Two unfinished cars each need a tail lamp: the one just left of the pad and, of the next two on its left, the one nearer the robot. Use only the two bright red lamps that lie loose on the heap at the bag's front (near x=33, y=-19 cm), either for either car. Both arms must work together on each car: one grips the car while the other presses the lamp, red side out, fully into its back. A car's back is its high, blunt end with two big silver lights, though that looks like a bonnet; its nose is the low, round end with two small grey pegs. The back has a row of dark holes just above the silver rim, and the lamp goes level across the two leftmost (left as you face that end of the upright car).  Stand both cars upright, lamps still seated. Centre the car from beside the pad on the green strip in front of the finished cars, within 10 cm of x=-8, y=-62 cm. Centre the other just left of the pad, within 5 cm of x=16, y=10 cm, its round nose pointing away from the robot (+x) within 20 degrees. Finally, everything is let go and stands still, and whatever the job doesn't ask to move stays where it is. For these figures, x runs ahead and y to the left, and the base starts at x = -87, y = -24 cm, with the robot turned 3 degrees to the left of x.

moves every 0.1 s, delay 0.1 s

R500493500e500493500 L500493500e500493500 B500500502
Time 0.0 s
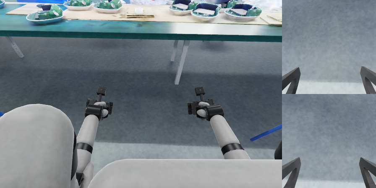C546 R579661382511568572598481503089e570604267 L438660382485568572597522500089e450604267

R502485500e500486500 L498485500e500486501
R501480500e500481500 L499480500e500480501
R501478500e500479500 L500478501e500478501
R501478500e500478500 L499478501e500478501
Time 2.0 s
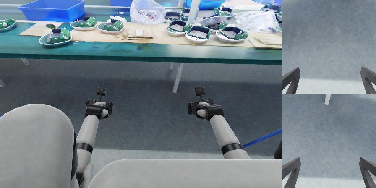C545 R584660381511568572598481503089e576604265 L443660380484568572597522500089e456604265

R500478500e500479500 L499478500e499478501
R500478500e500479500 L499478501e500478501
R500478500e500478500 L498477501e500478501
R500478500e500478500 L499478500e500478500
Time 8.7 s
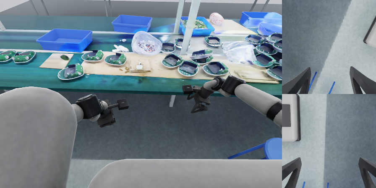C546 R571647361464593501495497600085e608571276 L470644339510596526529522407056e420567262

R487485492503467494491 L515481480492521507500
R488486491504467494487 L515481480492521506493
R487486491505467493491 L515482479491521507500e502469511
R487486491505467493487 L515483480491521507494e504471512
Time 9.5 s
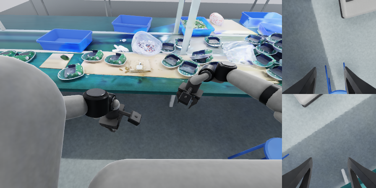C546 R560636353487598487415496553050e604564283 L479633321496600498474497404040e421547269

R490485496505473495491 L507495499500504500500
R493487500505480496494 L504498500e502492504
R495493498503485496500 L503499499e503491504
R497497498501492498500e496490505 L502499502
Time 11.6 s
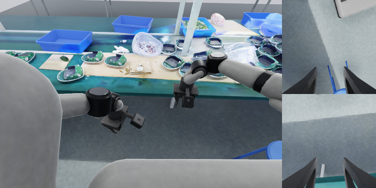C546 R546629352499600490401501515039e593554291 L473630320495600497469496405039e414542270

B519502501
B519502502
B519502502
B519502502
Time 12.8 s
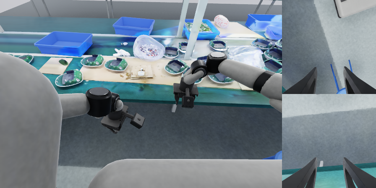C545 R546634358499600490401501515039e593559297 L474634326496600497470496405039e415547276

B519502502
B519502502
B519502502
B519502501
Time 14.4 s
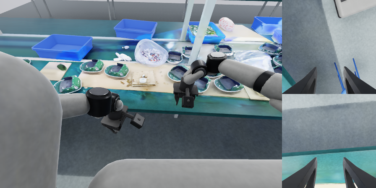C546 R551627352499600490401501515039e597552291 L478627320496600497469496405039e419540270

B519502502
B519502502
B519502501
B519502501
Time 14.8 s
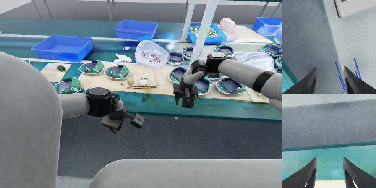C546 R546628358499600490401501515039e593553297 L474629326496600497469496405039e415541276

B519502501
B519502502
B519502502
B519502502
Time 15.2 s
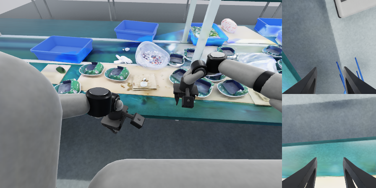C546 R548629358499600490401501515039e594554297 L475629325496600497469496405039e416542275

B519502501
B519502501
B519502501
B519502502
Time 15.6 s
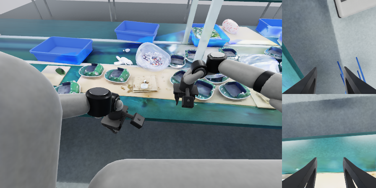C546 R547628358499600490401501516039e593554297 L474629327495600497469496405039e414542277

B519502502
B519502502
B519502501
B519502501
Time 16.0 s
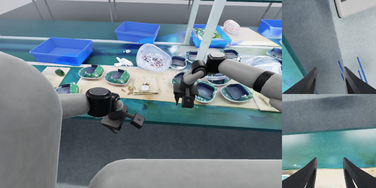C545 R549628359499600490401501516039e595553298 L476628328495600497469496405039e417541278

B519502502
B519502502
B519502502
B519501501
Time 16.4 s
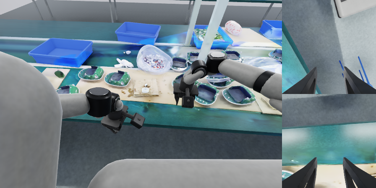C545 R544626359499600490401501515039e590552298 L471627327496600497469496405039e412539277

B519501501
B519502502
B519502502
B519502501
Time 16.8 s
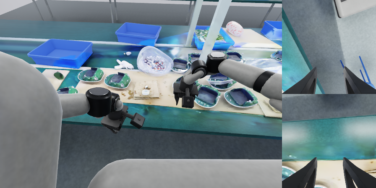C546 R547630358499600490401501516039e593555297 L474630327495600497469496405039e415543277

B519502501
B519502501
B519502502
B519502502
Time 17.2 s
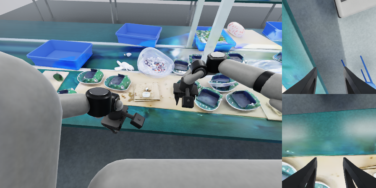C546 R548628358499600490401501516039e594554297 L475629327495600497469496405039e415542277

B519502502
B519502501
B519502501
B519502501
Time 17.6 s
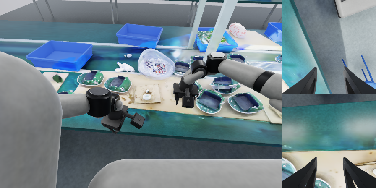C547 R548629352499600490401501515039e594554291 L475629320496600497469496405039e416542270

B519502502
B519502502
B519502502
B519502501
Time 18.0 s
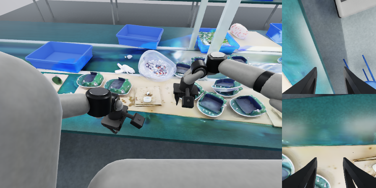C546 R554629357499600490401501515039e600555296 L481630325496600497469496405039e422542275

B519502501
B519502501
B519502502
B519502502
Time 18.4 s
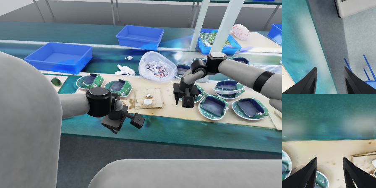C546 R550628355499600490401501516039e596553293 L477628323495600497469496405039e418541273

B519502502
B519502501
B519502501
B519502501
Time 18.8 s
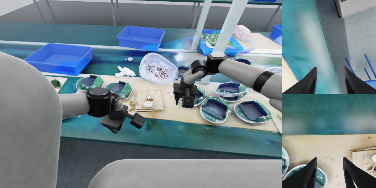C545 R546629362499600490401501515039e592554301 L473629331495600497469496405039e414542281

B519502502
B519502502
B519502502
B519502502
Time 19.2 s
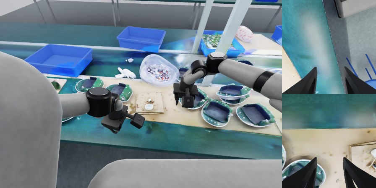C546 R550629357499600490401501516039e596555295 L477630325495600497468496405039e417543276

B519501501
B519501501
B519501501
B519502501
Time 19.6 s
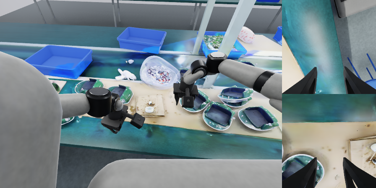C546 R548627356499600490401501515039e594553295 L475628324496600497469496405039e416540274

B520502502
B520502502
B520502502
B519502501
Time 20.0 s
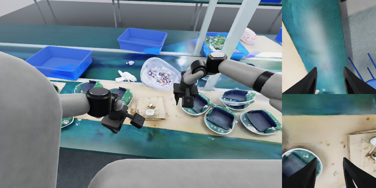C545 R549628357499600490401501515039e596553296 L476628326495600497469496405039e417541276

B519502501
B519502502
B519502502
B519502502
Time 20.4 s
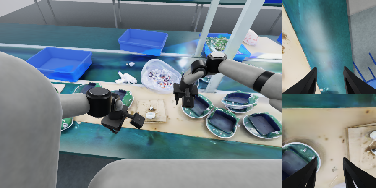C545 R552627360499600490401501516039e598552298 L479628328495600497469496405039e420540278

B519502501
B519502501
B519502501
B519502501
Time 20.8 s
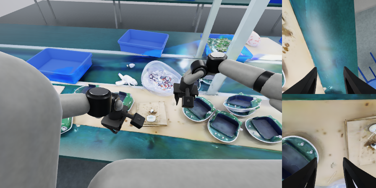C546 R550632360499600490401501515039e596557299 L477632328496600497469496405039e418545278

B519502502
B519502502
B519502502
B519502501
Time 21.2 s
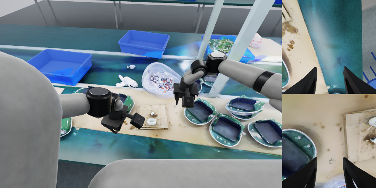C546 R548629359499600490401501516039e594554297 L475630327495600497469496405039e416542277

B519502501
B519502502
B519502502
B519502501
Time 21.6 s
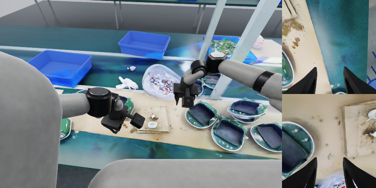C546 R549630358499600490401501515039e596555297 L476630325496600497470496405039e418543275

B519502501
B519502501
B519502502
B519502502
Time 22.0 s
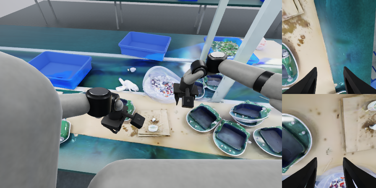C546 R551633357499600490401501515039e597558296 L478633325496600497469496405039e419546275

B519502502
B519502501
B519502501
B519501502
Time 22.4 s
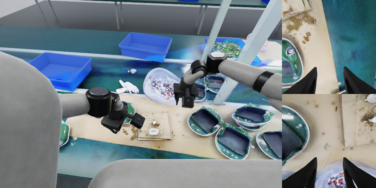C547 R549630355499600490401501516039e595555294 L476630324495600497469496405039e417543274

B519501502
B519502502
B519502501
B520502501
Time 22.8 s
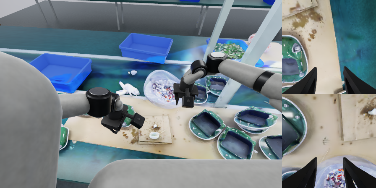C546 R554626358499600490401501514039e600552297 L481627325496600497470496405039e422539275

B520502501
B520502502
B519502502
B519502502
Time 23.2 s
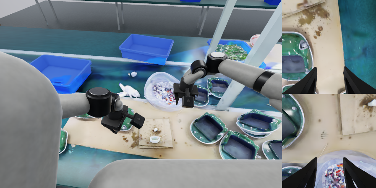C546 R548625360499600490401501516039e595550299 L475626328495600497469496405039e416538279

B519502502
B519502501
B519502501
B519502501
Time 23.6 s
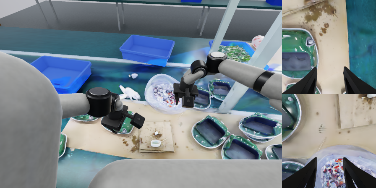C546 R545630360499600490401501516039e590555298 L472630328495600497469496405039e412543279

B519502502
B519502502
B519502502
B519502501
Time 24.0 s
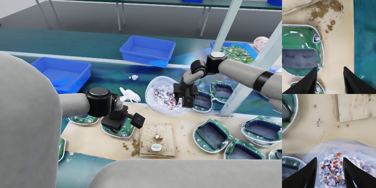C546 R551627361499600490401501515039e597553300 L478628329496600497469496405039e419540279

B519502501
B519501501
B519501502
B519502502
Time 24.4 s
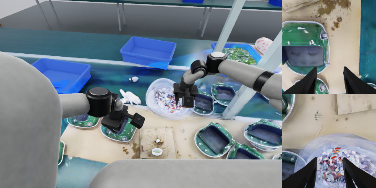C546 R550628359499600490401501515039e596553298 L477629328496600497469496405039e417541278

B519502502
B519502501
B519502501
B519502501
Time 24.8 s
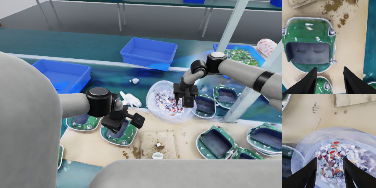C546 R544630356499600490401501516039e590556294 L471631324495600497469496405039e412543274

B519502502
B519502502
B519502502
B519502502
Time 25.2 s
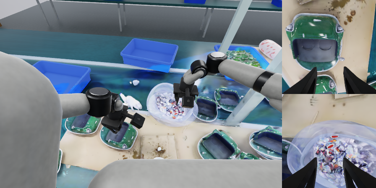C546 R551626353499600490401501515039e597552292 L478627321496600497470496405039e419539270

B520502501
B515501501
B510501501
hold
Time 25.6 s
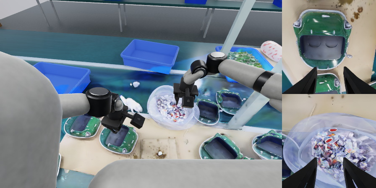C546 R548631359499600490401501515039e594556297 L475631327496600497469496405039e416544277

hold
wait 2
R499507499 L498502495
R497515497 L497505490
R495526495500499500500 L494511483
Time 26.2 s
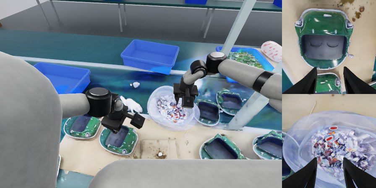C546 R548632359500600491401501515039e593557297 L475632326496600497469496405039e415544276

R493534493500498501500 L493515477
R493535493 L493519478
R493533494500498501500 L493521481499500500500e500500497
R495527496 L494521489e502501502
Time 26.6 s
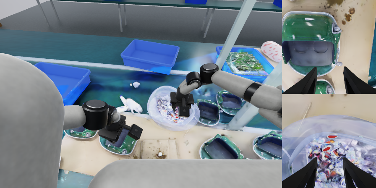C546 R546645357501600491401502513039e591564297 L473638318496600496468495405039e414544274

R496522497 L495520496
R498515498 L502512503
R499511498 L503510499
R499505499 L501506500
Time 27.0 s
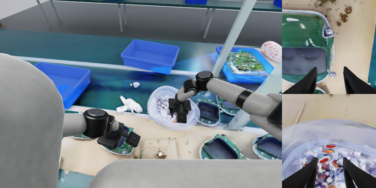C546 R545653356501600492401502512039e588569296 L471646315495600495469494405039e415546274

R499502500 L501502501
hold
hold
hold
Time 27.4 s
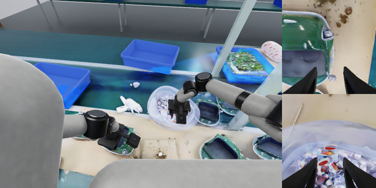C546 R545654356500600491401501512039e588570296 L471646315495600495469494405039e415547274

hold
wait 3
R499502498 L500503500
R498505496 L499506501501500501500
R499509496 L499511500
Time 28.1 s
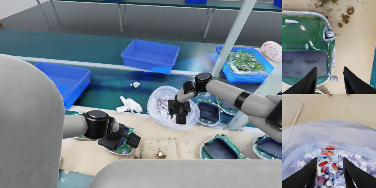C546 R545655355500600491401501512039e587570296 L471648316495600497468495405039e415548275

R499510497 L499514499
R498508499 L499515497
R499506500 L500514498
R499504499 L501510499
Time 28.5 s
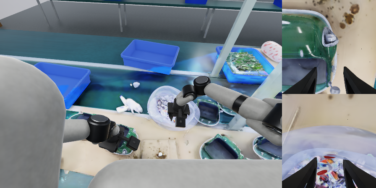C546 R545659354500600491401501512039e587572296 L470654316495600497469495405039e416551275

R499503498 L500507500
R499502499 L500503500
R499501499
R499500500
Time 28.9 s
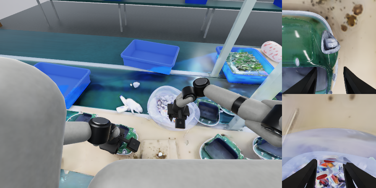C546 R545660354500600491401501512039e586573296 L470656316495600497469495405039e417553275

hold
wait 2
R500499500499501500461 L500499500500501500462
R500499500499501500461 L500499500500501500462
R500499501500500500476 L500499499500500501478
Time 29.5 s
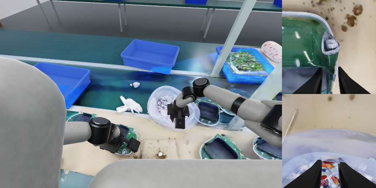C546 R545661353500600491401501512024e586573296 L470656316495600497468495405018e417553275

R500499500500500500476 L499499499500500501488
R500499500500500500476 L500499500500500500488
L500499499500500500488
R500495501 L499494499
